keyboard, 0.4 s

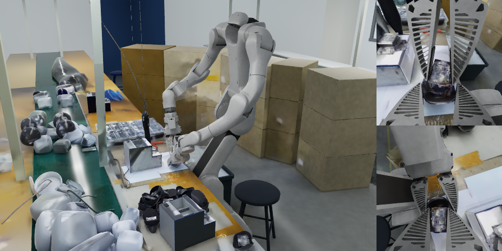R -72 835 1812, 12 93 -34, -99 10 -10, 38. L -70 888 1806, -18 67 72, 95 -6 29, 80. Camera 916, 0 34 94, 100 0 0

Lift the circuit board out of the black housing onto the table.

R> a27 r13 w66 k8 e1 l2 x4 L> x6
